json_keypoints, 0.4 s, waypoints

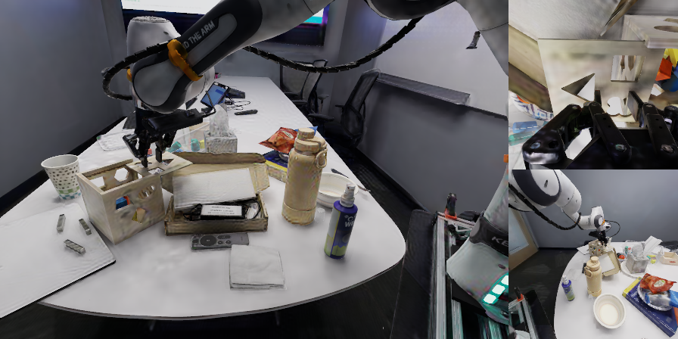R 773 194 146, 27 -5 -96, 7 100 -3, 36. Camera 195 554 443, 50 -74 -45, -82 -57 5
{"arm": {"points": [740.7, 199.2, 261.5, 771.4, 166.1, 146.9, 775.4, 221.5, 145.4]}}

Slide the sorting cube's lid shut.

{"arm": {"points": [736.2, 195.7, 260.4, 766.8, 165.3, 145.1, 770.3, 220.6, 144.7]}}
